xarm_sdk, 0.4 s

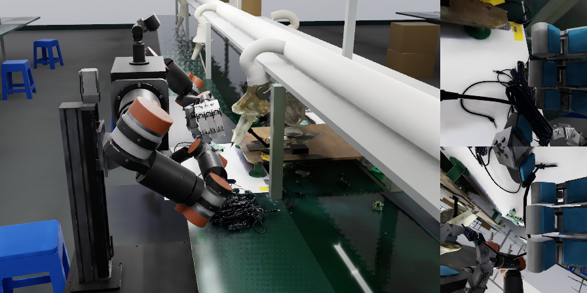R 142 48 73, 72 69 -9, 69 -72 0, 0, tips -98 -73 130, -84 -88 117, -50 -88 91, -26 -102 86. L 243 104 170, 20 -8 -98, 44 -88 16, 5, tips -99 71 132, -89 98 124, -52 94 101, -26 107 90. Camera 42 -1768 838, 13 93 -34, 99 -14 0
right.set_servo_cartesian([141.6, 48.3, 73.4, 179.8, -84.6, 44.2])
right.set_gripper_position(0)
right.move_thumb(-98.2, -73.1, 130.4)
right.move_index(-83.7, -87.6, 117.4)
right.move_middle(-50.2, -87.5, 91.5)
right.move_ring(-25.8, -102.4, 85.7)
left.set_servo_cartesian([243.2, 103.7, 169.9, 170.8, -7.9, 28.0])
left.set_gripper_position(30)
left.move_thumb(-99.0, 71.4, 131.9)
left.move_index(-88.7, 98.5, 124.4)
left.move_middle(-51.9, 94.0, 100.7)
left.move_ring(-26.3, 107.1, 90.3)

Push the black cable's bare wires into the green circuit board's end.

right.set_servo_cartesian([142.8, 51.8, 71.7, 179.6, -84.5, 44.3])
right.move_thumb(-98.2, -72.9, 130.4)
right.move_middle(-50.3, -87.7, 91.7)
left.set_servo_cartesian([234.2, 121.2, 151.9, 171.5, -7.7, 27.4])
left.set_gripper_position(21)
left.move_thumb(-99.5, 71.6, 131.7)
left.move_index(-88.7, 98.5, 124.5)
left.move_middle(-51.9, 94.1, 100.9)
left.move_ring(-26.3, 107.2, 90.5)
